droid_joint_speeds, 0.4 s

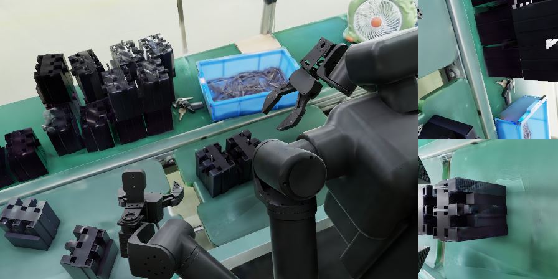R joints -35 -26 45 -134 -164 -74 -80, 321 51 196, -7 69 -72, -99 -10 0, 71. L joints 35 9 61 -135 7 38 -74, 268 441 160, 76 -32 -57, -38 -92 2, 108. Camera -298 512 1031, 58 -24 -78, -39 -92 0

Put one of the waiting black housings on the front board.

[0.29, -0.34, -0.40, -0.27, -0.08, 0.07, -0.10, 0.00, 0.00, 0.00, 0.00, 0.00, 0.00, 0.00, 0.00, 0.00]
